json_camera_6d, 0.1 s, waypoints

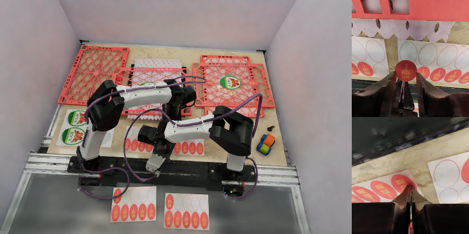R -38 138 887, -4 45 89, -92 -35 14, 0. L -23 54 885, -6 48 88, 100 3 6, 32. Camera 867, 2 -46 -89
{"right": {"position": [-0.038, 0.138, 0.887], "rotation": [-0.381, 0.819, -0.430, -0.924, -0.355, 0.143], "gripper": 0.000}, "left": {"position": [-0.023, 0.054, 0.885], "rotation": [0.001, -0.879, 0.477, 0.998, 0.031, 0.056], "gripper": 0.032}}

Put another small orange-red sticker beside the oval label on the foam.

{"right": {"position": [-0.031, 0.144, 0.899], "rotation": [-0.374, 0.822, -0.429, -0.927, -0.344, 0.150], "gripper": 0.000}, "left": {"position": [-0.022, 0.055, 0.882], "rotation": [0.002, -0.880, 0.475, 0.998, 0.033, 0.057], "gripper": 0.021}}
